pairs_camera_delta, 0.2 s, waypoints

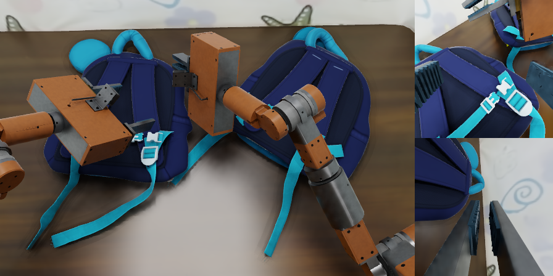R -51 -145 926, -52 -44 73, 5 -87 -48, 10. L -141 -56 876, 59 -20 78, 66 67 -33, 88. Camera 957, 0 -37 -93

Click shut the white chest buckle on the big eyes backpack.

R: position x=-26 y=-6 z=+13 rotation rx=-3.0 ry=-0.7 rz=-5.7 grip=-1 | L: position x=+11 y=-14 z=-2 rotation rx=-11.4 ry=-4.8 rz=-1.2
